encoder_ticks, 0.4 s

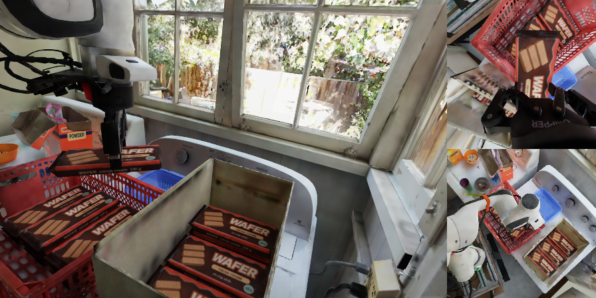R joints 2 -21 4 -147 2 128 35, 414 48 258, 1 0 -100, 50 86 1, 75. Camera 240 -392 482, 70 60 -38, 68 -73 11
2072,1810,2099,370,2065,3510,2446,75

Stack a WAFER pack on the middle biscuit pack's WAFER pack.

2015,1844,2060,427,2053,3478,2488,36
